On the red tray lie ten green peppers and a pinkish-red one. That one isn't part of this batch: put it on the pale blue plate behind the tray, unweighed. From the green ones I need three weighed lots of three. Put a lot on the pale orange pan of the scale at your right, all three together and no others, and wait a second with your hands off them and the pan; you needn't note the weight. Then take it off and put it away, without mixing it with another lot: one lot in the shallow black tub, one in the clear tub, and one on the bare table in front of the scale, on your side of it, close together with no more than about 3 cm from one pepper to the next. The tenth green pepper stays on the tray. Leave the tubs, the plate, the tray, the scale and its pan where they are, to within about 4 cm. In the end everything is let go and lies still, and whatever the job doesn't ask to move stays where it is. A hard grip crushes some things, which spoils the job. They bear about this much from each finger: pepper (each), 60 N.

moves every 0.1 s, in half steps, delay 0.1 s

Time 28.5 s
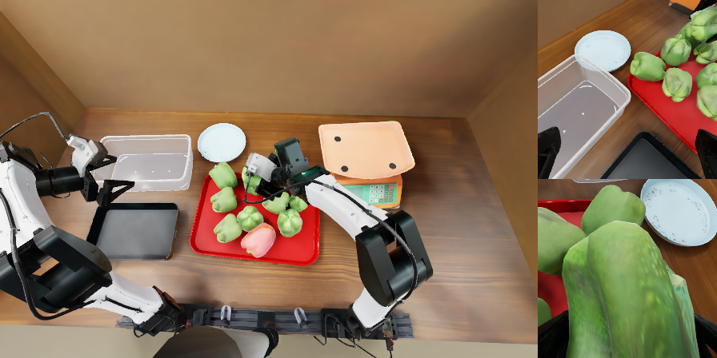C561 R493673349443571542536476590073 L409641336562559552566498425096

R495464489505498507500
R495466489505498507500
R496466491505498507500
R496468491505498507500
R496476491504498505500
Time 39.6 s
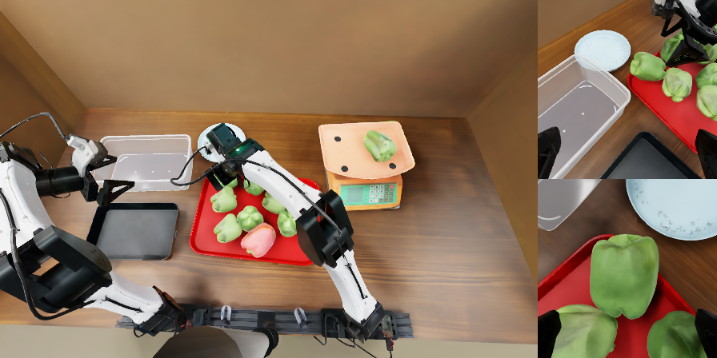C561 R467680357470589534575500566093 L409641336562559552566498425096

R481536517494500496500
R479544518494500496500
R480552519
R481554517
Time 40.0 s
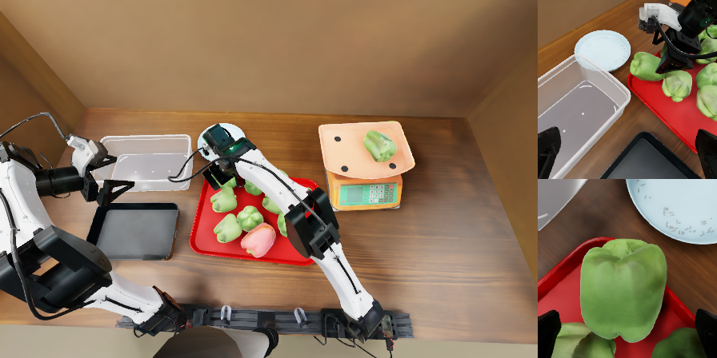C561 R464688360473591531575500566093 L409641336562559552566498425096

R483552516
R484538513
R486530513
R490514507
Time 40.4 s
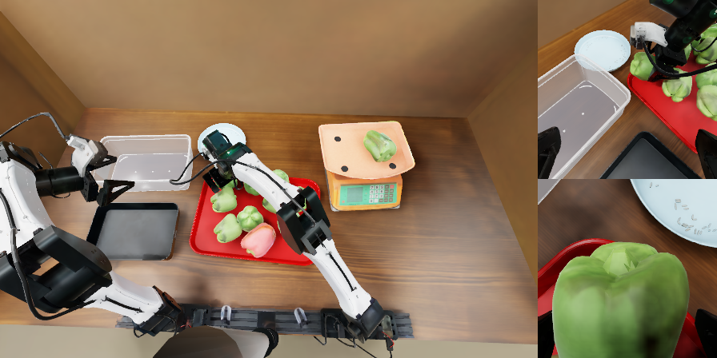C561 R462696362473592530575500566093 L409641336562559552566498425096

R493506503
R493498503
R494498502
R494498502501500502494
R494498502500500500494
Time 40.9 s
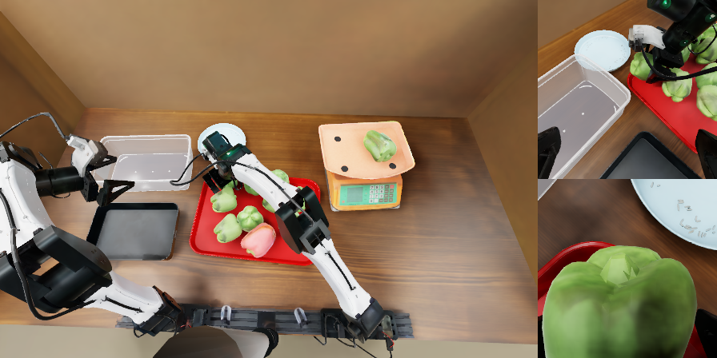C561 R462697362473591530575500566091 L409641336562559552566498425096

R494498502500500500488
R497502499500500500488
R500504496499500498488
R504504498499500498488
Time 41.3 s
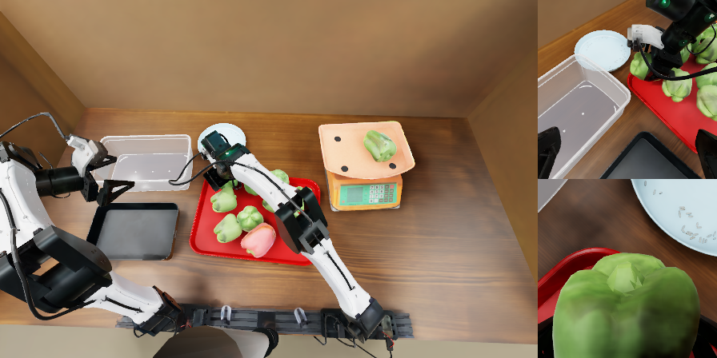C561 R461697362472591531575500566074 L409641336562559552566498425096

R506504500499500498488
R506504500499500498488
R506504500499500498488
R504502500499500498494
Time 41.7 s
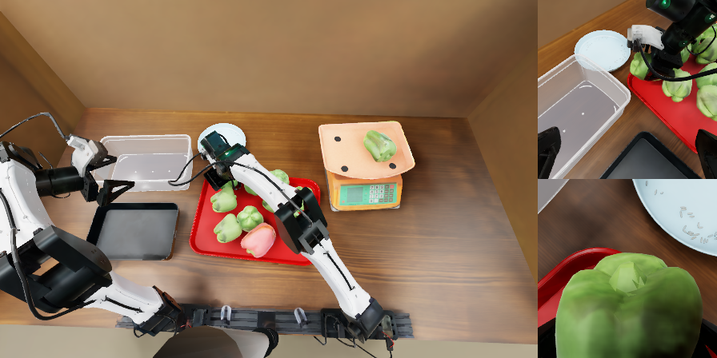C561 R461697362473591531575500566071 L409641336562559552566498425096

R504504500499500498494
R503484503501500502494
R503466507504500505504
R499432513509500507500
R498400520514500512500
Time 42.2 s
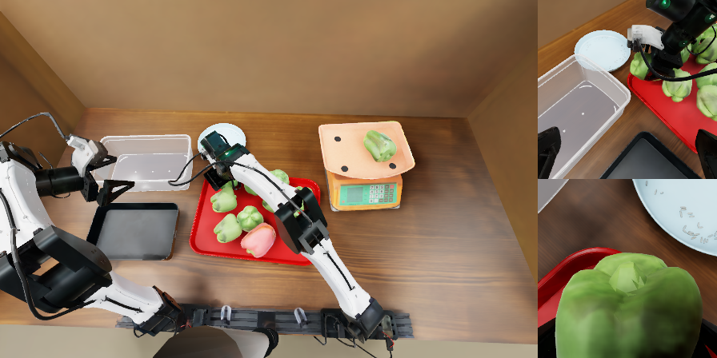C561 R461697362473591531575500566071 L409641336562559552566498425096

R511348530520518517500
R521300545528536525500
R563274551533554527500
R595252560537564532500
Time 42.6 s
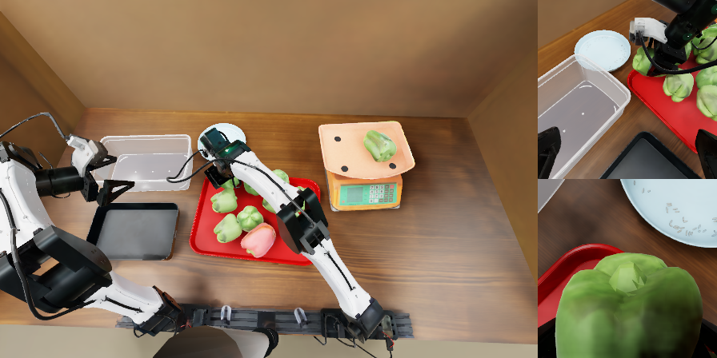C561 R464688364476591535582499558071 L409641336562559552566498425096

R634274556536570528500
R660320550529574522500
R676376541521574515500
R677408534518572512500
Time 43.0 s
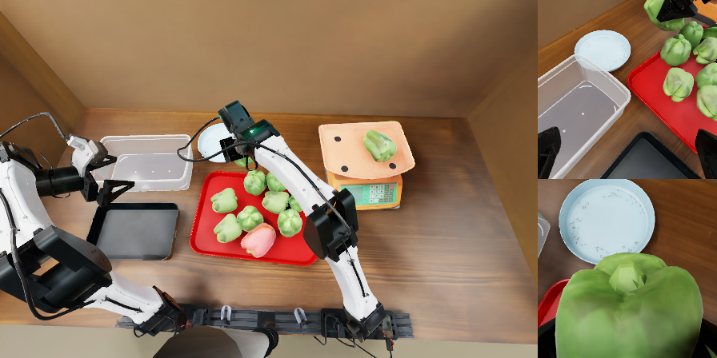C561 R486663371484583553597502526072 L409641336562559552566498425096

R677412529518570512500
R677400527523570512500
R677388527527570512500
R678384525529570512500
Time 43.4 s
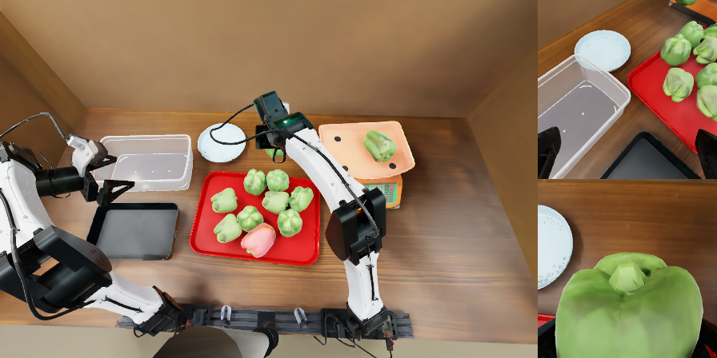C561 R514659377503582558600503491072 L409641336562559552566498425096

R681390521527568508500
R683396516525568507500
R681406521524568505500
R677406529528568504500
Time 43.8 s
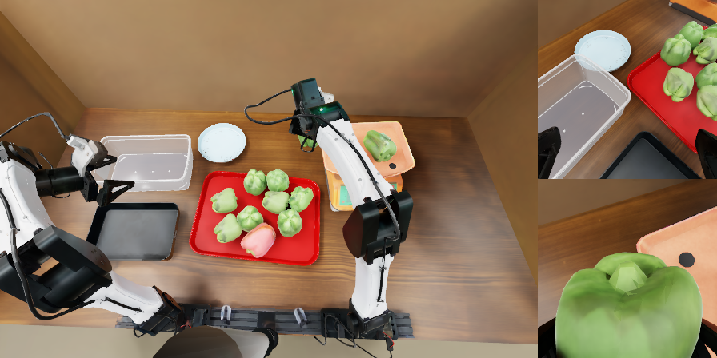C561 R542654380522580556591504458072 L409641336562559552566498425096

R652454531520566502500
R631524527504564500500
R581576511494548500500
R544586501491534499500
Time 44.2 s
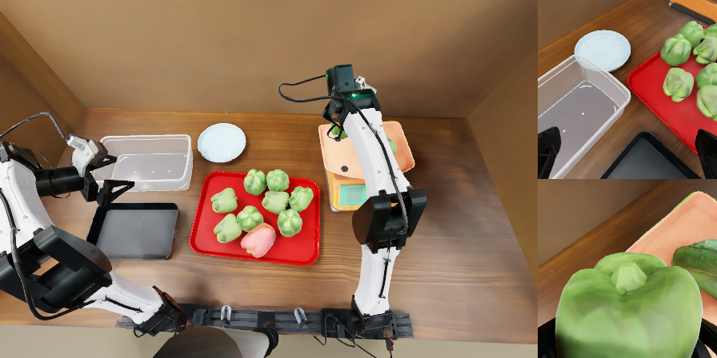C561 R564656384538580547573505432072 L409641336562559552566498425096

R521558493496520500500
R516538496497512499500
R514530503498508496500
R515530505497508497500
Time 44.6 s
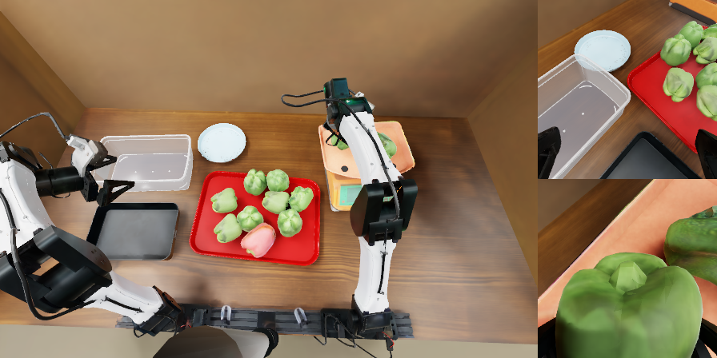C561 R565667382540583540569501428072 L409641336562559552566498425096

R516524506498506496500
R516516506498506496500
R515512505500506496500
R516510506501506497500
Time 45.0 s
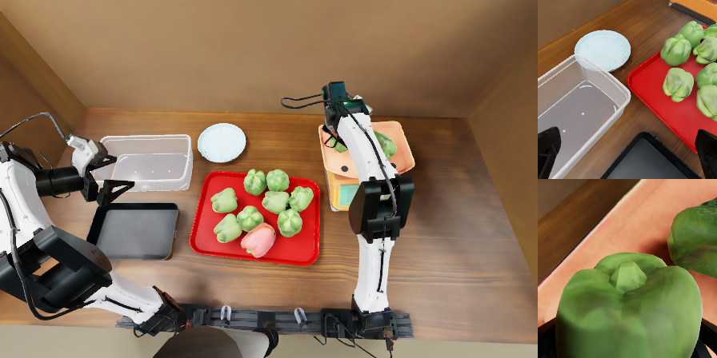C561 R565669382541583538569500427072 L409641336562559552566498425096

R515510505501506497500
R515510505501506497500
R515510505500506496500
R515510505
R515510505
R513510505
R512510503
R509510501
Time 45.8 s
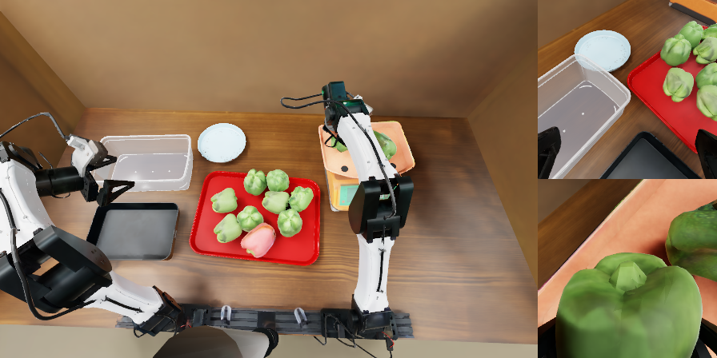C561 R566669383542582538567500426072 L409641336562559552566498425096

R507510501
R506510500
R506510500
R506510500
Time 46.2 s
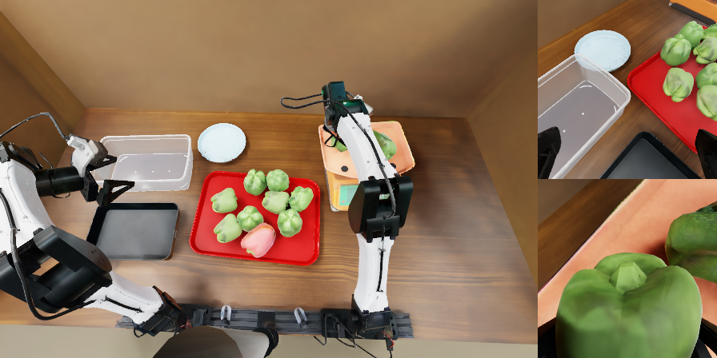C561 R566669383543582538567500426072 L409641336562559552566498425096

R506510500
R506510500
R506510500
R506510500
R506510500
R506510498
R506510500
R500498500496500502523
R494486500496500502523
R490478498499498503513
R482454503508496503500
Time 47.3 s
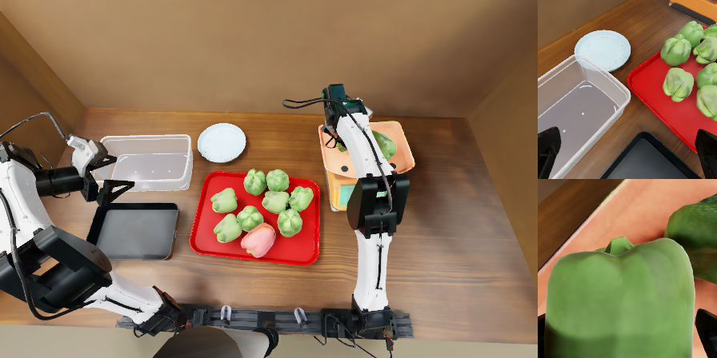C561 R568674383544584532566494425093 L409641336562559552566498425096

R479422502517496504500
R477402501520496502500
R474364494528496504500
R471324493536496502500
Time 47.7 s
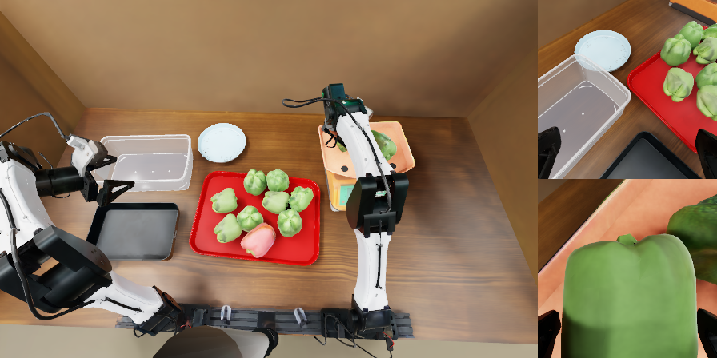C561 R568672383545583533565495424093 L409641336562559552566498425096

R457300470540488507500
R442282451543480510500
R424326424531472513500
R411390407517468515500
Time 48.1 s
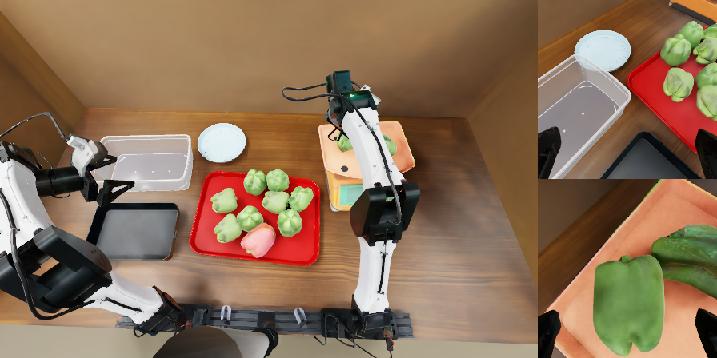C561 R565650379543577547567508426093 L409641336562559552566498425096

R395474386496460517500
R383522372484454520500
R375538359476450521500
R376532357477450523500
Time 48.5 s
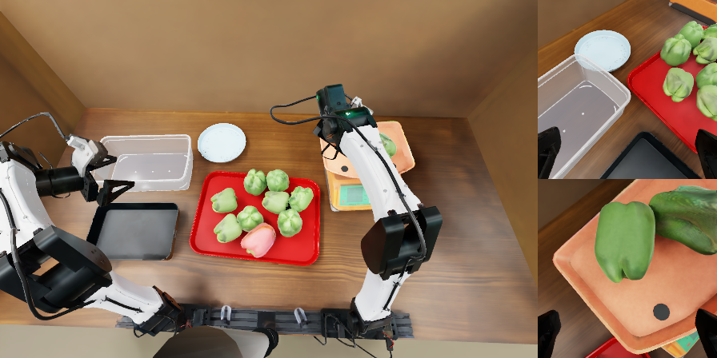C561 R552656361532584544578504437093 L409641336562559552566498425096

R377528354475452524500
R380532351473452524500
R384536349470454521500
R389540345469456520500
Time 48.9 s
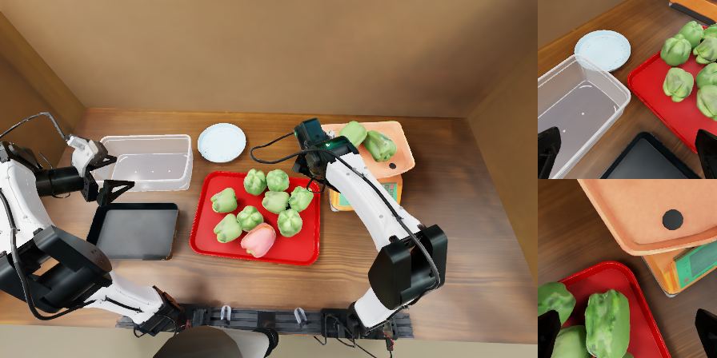C561 R536668339518593533589499454093 L409641336562559552566498425096

R400534362471462519500
R410526375475468517500
R424514402481474517500
R431506419483478516500
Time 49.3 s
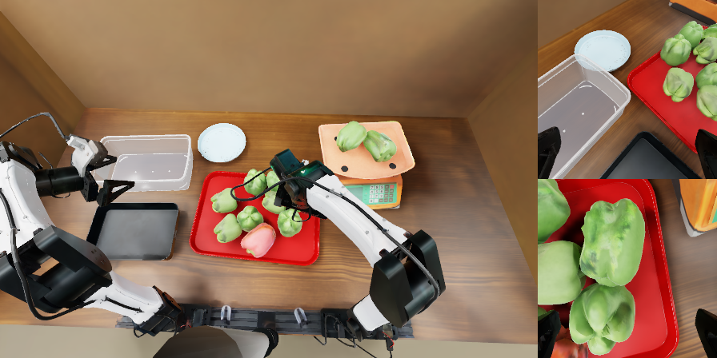C561 R523678322512597520595494470093 L409641336562559552566498425096

R452492444489486515500
R469486459495492513500
R482484467496494510500
R482484468496494510500
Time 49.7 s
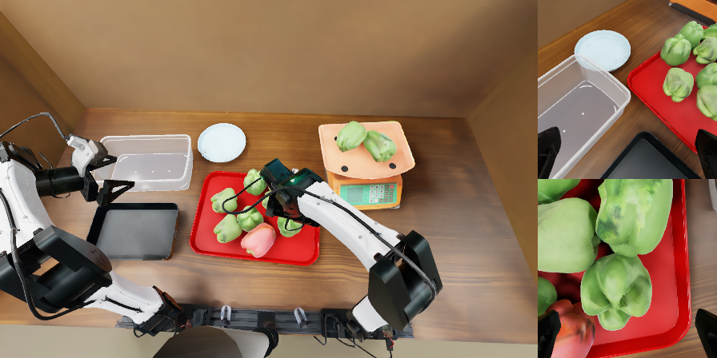C561 R519679319509598517596496473093 L409641336562559552566498425096

R481482471498492510500
R483482470498492510500
R486480478499494509500
R492480486501496508500
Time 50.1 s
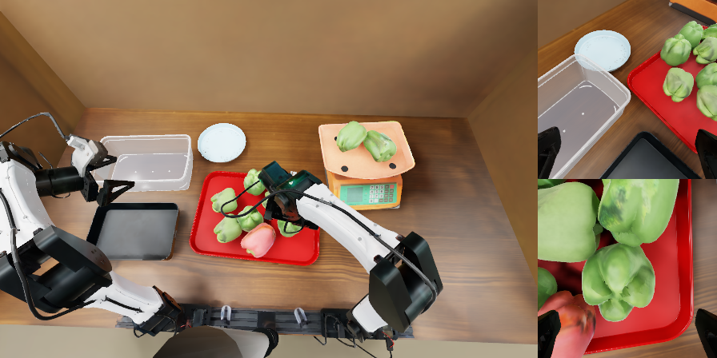C561 R518678316507599516597497475093 L409641336562559552566498425096

R495486493502498506500
R498496496
hold
hold
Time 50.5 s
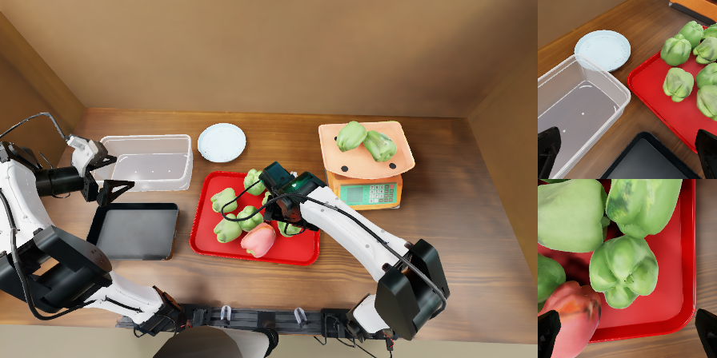C561 R517677315504599516597500476093 L409641336562559552566498425096

hold
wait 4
R504520498
R509540496
R509558501
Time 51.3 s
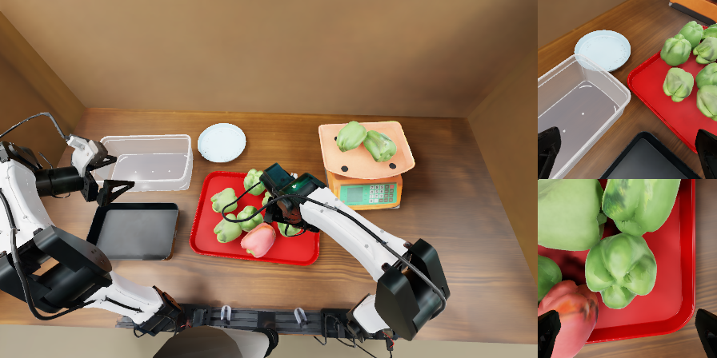C561 R518680314505599516597499476093 L409641336562559552566498425096

R508564508
R507566512
R509570511
R509570511494500496500
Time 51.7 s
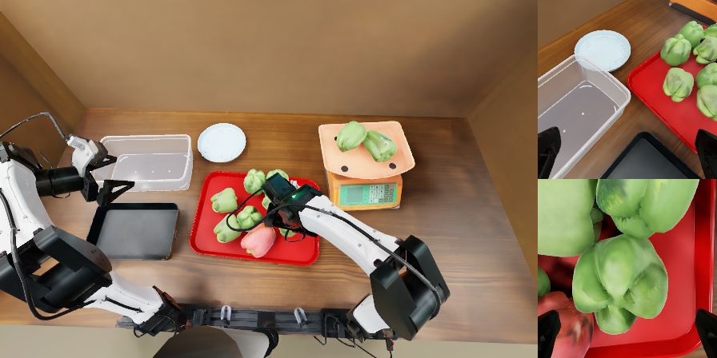C561 R517689315502598519597502477093 L409641336562559552566498425096

R510566513494500496500
R506556519494500496500
R504548520495502498500
R504536516
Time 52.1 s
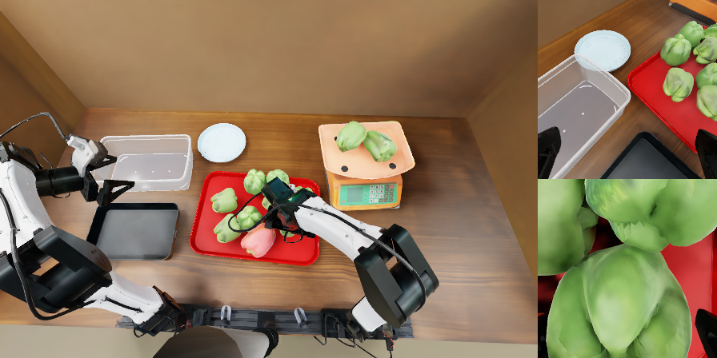C561 R517697317504598517597500477093 L409641336562559552566498425096

R505524511
R505516507
R505516507
R505516507497502497494
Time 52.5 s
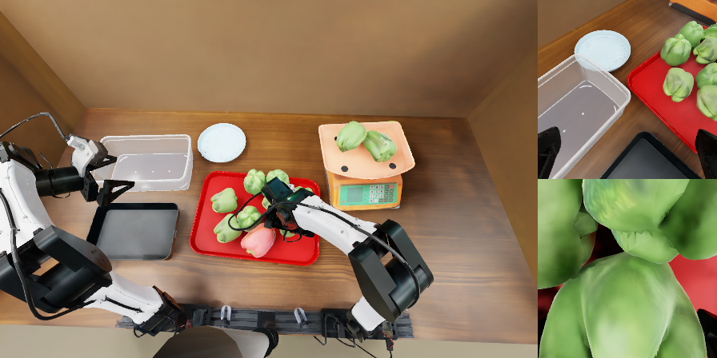C561 R517698317504598517597500477093 L409641336562559552566498425096

R505512507497500499494
R502506506500500500488
R500500506500500500488
R499500503500500500488
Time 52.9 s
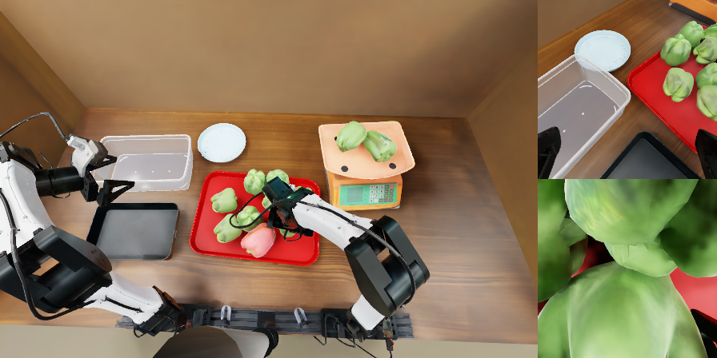C561 R518700318504599516597500477078 L409641336562559552566498425096

R500500500500500500488
R501498502499500498488
R501498502499500498488
R501498502502500499488
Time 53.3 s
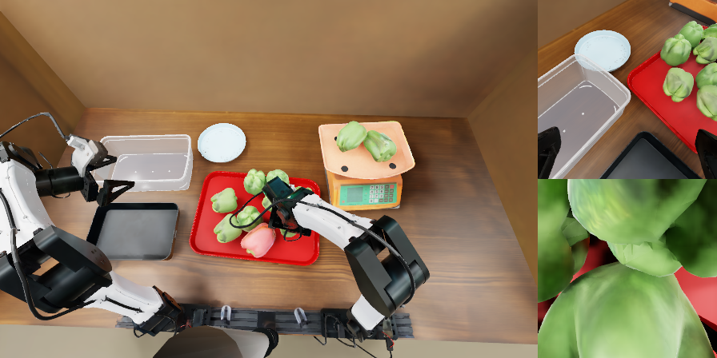C561 R518700318504599516597500477073 L409641336562559552566498425096

R500498504502500499494
R501498502502500499494
R504482498504500500494
R505464496508500503504
